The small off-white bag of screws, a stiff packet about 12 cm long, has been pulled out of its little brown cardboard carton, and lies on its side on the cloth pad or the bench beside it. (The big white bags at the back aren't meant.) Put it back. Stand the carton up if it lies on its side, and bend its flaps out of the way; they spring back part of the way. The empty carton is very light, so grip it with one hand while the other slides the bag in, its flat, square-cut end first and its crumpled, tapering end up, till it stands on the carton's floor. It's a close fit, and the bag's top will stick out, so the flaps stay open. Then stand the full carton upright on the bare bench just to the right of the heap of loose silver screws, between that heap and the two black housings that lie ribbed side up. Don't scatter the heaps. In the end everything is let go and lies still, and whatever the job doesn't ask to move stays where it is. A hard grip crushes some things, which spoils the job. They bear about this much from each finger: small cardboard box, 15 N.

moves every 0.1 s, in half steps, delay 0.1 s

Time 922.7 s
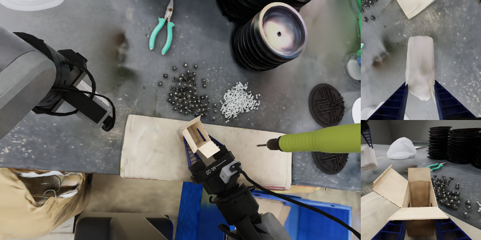C569 R567665267449514585586501551042e649654158 L501650287525596514438527426044e450571220

L640436542568584520490e533462511
L659426517569590518490e534458507
L668424484565592517490e535458503
L669430449561592516490e535458499
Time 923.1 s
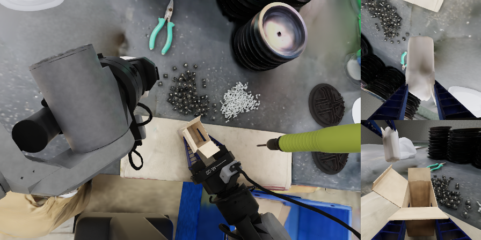C569 R567665267449514585586501551042e649654158 L526638295528586542409538483044e456565222

L661440422556590513490e534458495
L642454400548584512490e534454489
L618468391539574510490e537446482
L588480397530562508490e538442476
